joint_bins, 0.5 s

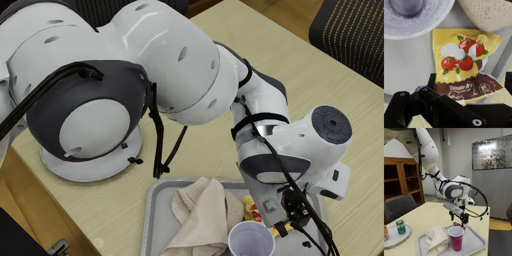R joints -12 36 -10 -111 30 143 -20, 584 -198 91, 8 19 -98, 43 88 21, 86. Camera 53 -414 977, 49 42 -76, 65 -76 0

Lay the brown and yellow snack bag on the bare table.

123 145 134 135 133 138 119 255
